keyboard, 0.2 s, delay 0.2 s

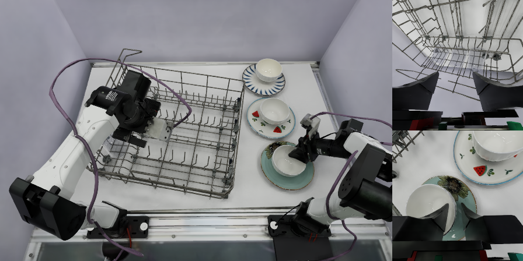R 369 801 373, -64 63 45, 68 18 71, 34. L -209 638 406, 0 93 36, -32 34 -89, 88. Camera 856, 0 87 50, 100 0 0

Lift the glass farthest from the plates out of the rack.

R> d1 w1 z2 L> a22 f7 s1 k3 j1
